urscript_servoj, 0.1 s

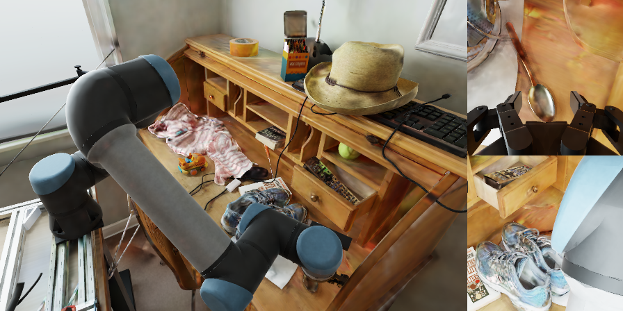R joints -246 -47 81 -124 -63 -91, 512 -552 204, 41 19 -89, 41 -91 -1, 62. Camera 121 -761 856, 43 69 -58, 85 -53 0
servoj([-4.2955, -0.8159, 1.4196, -2.1667, -1.1039, -1.5813])
rq_move(69)

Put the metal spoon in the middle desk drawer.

servoj([-4.2945, -0.7890, 1.4323, -2.1931, -1.1042, -1.6158])
rq_move(68)
